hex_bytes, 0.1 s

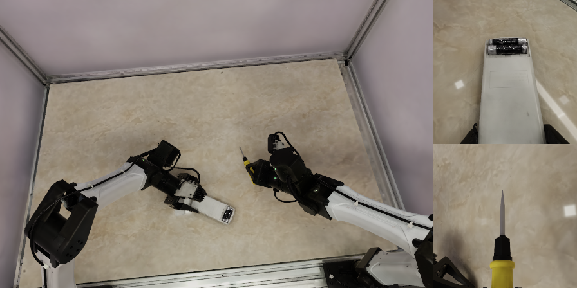R 89 799 264, -56 67 48, 78 63 2, 15. L -69 879 184, 73 60 -33, -41 -1 -91, 53. Camera 896, -2 92 39, 100 2 0

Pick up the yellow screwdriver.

83182F8A27EA8927B5FFF8008008008008008008F8
